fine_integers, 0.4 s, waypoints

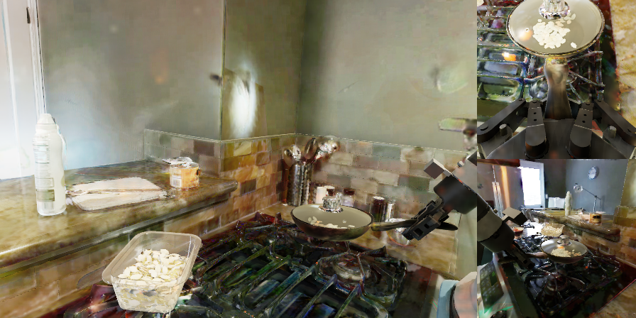R 283 -226 146, 55 9 -83, 9 -99 -4, 1. Camera 208 489 412, 61 -77 -18, -78 -63 5
28264,-22609,14569,-29382,-1125,-8915,56

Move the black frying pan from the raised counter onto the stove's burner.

23118,-23072,10400,-29209,-130,-10709,18
